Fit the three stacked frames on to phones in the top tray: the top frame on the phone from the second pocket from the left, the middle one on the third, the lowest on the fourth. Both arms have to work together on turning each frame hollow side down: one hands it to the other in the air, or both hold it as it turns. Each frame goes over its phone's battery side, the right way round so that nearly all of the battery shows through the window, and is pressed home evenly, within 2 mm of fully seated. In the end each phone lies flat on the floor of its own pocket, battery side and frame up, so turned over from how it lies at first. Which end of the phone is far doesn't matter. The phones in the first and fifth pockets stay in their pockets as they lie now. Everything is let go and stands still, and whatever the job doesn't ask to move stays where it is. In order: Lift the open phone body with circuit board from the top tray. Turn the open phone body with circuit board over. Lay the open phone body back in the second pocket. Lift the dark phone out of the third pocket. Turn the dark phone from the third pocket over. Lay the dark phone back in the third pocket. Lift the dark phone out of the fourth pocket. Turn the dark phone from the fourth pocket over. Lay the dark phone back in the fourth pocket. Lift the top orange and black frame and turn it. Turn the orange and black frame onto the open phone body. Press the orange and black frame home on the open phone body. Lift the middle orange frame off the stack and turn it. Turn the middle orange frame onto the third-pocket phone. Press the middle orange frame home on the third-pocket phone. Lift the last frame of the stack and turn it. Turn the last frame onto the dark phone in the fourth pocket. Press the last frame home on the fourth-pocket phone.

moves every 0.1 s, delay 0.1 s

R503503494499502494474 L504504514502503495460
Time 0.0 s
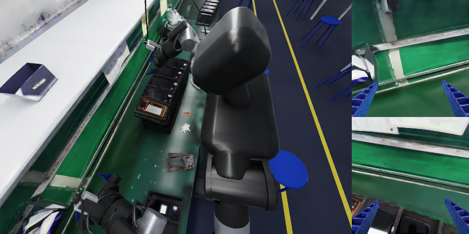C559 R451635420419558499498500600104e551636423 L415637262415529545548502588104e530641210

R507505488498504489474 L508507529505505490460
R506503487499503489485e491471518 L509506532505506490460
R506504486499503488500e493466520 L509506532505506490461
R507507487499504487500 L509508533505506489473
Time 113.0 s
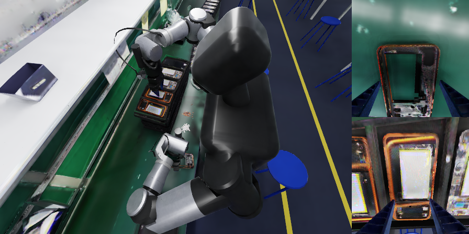C559 R471658391501600501531499595056e519581426 L497717305500600500502500600096e474631246

R494498501
R495498501
R498499501
hold
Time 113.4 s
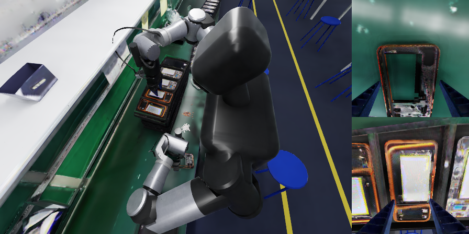C559 R470657391501600501531499595056e518581426 L497717305500600500502500600096e474631246

hold
hold
L500500500500500500460
L500500500500500500460
L500500500500500500460
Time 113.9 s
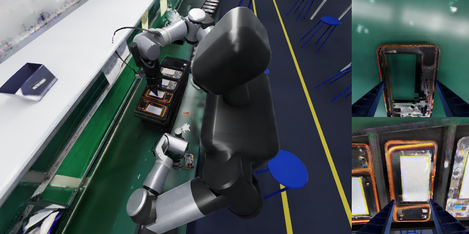C559 R469657391501600501531499595056e518581426 L497717305500600500502500600081e474631246

L500500500500500500460
L500500500500500500460
L500500500500500500460
L500485500
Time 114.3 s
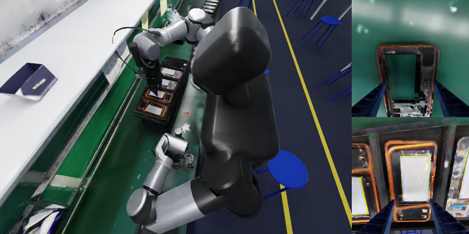C559 R469657391501600501531499595056e518581426 L497717305500600500502500600078e473631246

L500470500
R498487493496500501539 L485458499
R497474486492499502539 L472453496
R494476486490499504526 L465461497505501501490
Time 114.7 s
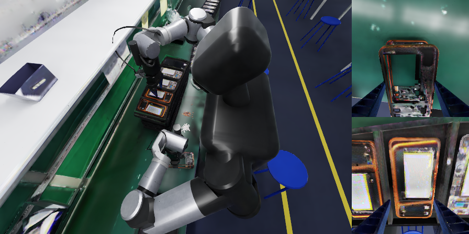C559 R470654389501600497531503595078e519581426 L495705304502600500502500600078e471625244

R495486488489499504507 L468471500510502500490
R497492489488500503500 L471476499512501499490e509480461
R498496493493500502500 L482485499508500499490e508491475
R498496493493500502500 L483486498507500499490
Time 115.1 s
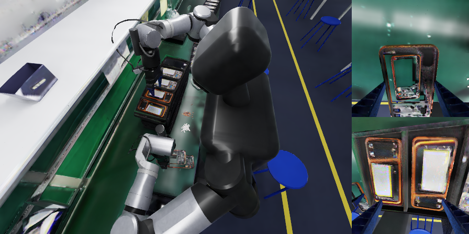C559 R468648384496598482529519594094e523579428 L483693304502599512505488599078e471614232

R498493490490499503500 L477481499510501498490
R497492490489500503500 L467478498511500498490
R498495493493500502500 L478485498507500499490
R498495493493500502500 L479484501507500499490
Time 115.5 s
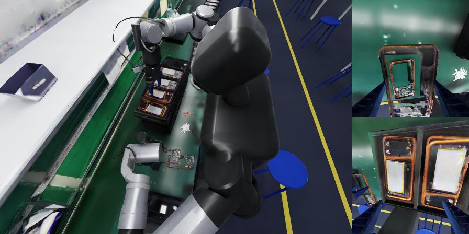C559 R467645380493595469527532591094e526580430 L474686303506597525506475597078e474608223

R498493489490500503500 L478478503510501498490
R497492489489500503500 L469474503512500499490
R498495493493500502500 L480483502508500499490
R497494492491500502500 L483482505509499499490
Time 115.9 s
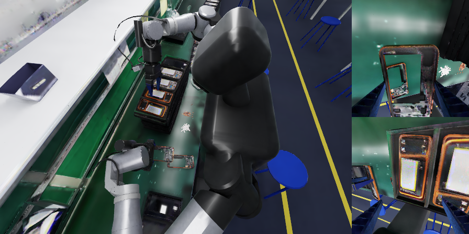C559 R466642376490590457525544586094e529581431 L466678305509592538508462592078e477604218

R497491487487499503500 L483475510514501498490
R497493490489500503500 L481477508512500499490
R497491488488500504500 L485479510513499498490e507507494
R496488483484499505500 L488476514518500497490e508511493
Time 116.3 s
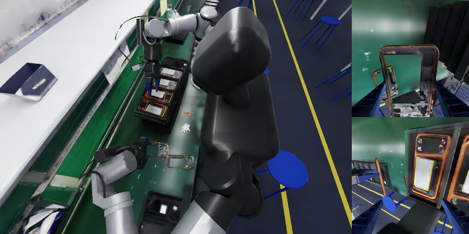C559 R465638371486581443521559578094e532582433 L460669309512584553508446584078e479603215

R496488482483499504500 L489473517520500497490
R496488483483499504500 L490473518519500498490
R496489484482499505500 L492472521519500498490
R496491485482499504500 L494472522519500497490
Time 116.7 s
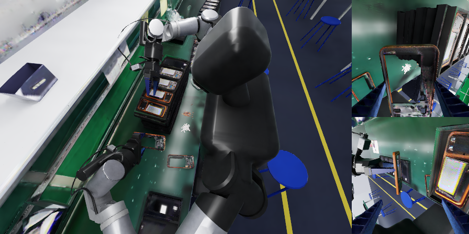C559 R463632363482562424514578561094e534586434 L456658316516566574507425566078e482608214

R498497492490500502500 L496483513511500498490
R498498494490501502500 L496483513511500498490
R498496491485500503500e504523502 L497474519517501498490
R499500494489501501500e502520501 L497482513512500498490
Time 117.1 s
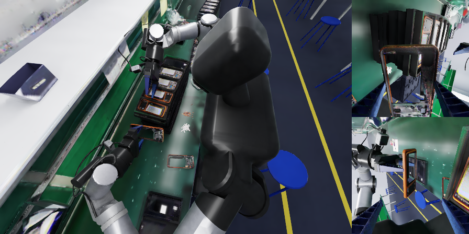C559 R462629359480546413509589545094e536591435 L455649324519548586506412548078e482614215

R499499494489501502500 L496483513511500498490
R498496492485500504500 L497475520516501498490
R499501495489500501500 L498482514511500498490
R498501496490500501500 L498484511510500498490
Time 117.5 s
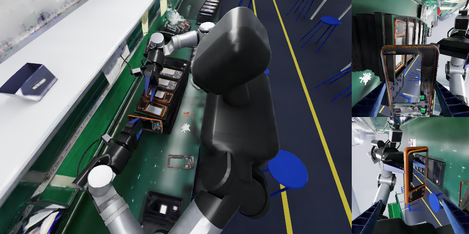C559 R462628356479528407506596528094e536600435 L454641331520531593504405530078e482621219

R498498495489500503500 L497480514513500498490e501521514
R499501495489500501500 L498482514512501498490e501521516
R499500497494500500500e502519497 L498490507507500499490
R500501497495501501500e502519496 L498491506505500500490
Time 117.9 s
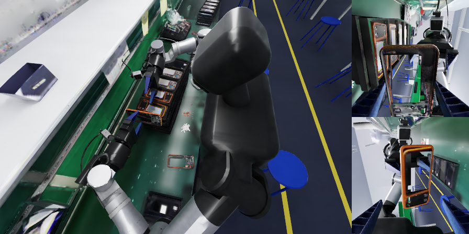C559 R461628354478515403503599514094e536607434 L453634336522516596502401516078e482628224

R499499498494501502500 L498490507506500499490
R500501497494500500500 L499489507506501499490
R499500498495500500500 L499491505505500499490
R500500498496500501500 L499492504504500500490
